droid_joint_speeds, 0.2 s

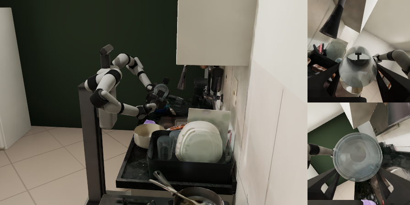R joints -23 81 -53 -135 82 -17 -48, 343 -27 265, 18 95 25, 88 -4 -47, 86. L joints -42 73 -74 -123 92 -26 -58, 356 36 285, 18 -90 40, -88 3 47, 81. Camera 499 -1749 847, -10 93 -34, 99 11 0

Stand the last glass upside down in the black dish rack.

[0.00, 0.00, 0.00, 0.00, 0.00, 0.00, 0.00, 0.13, 0.00, 0.00, 0.00, 0.00, 0.00, 0.00, 0.00, 0.21]
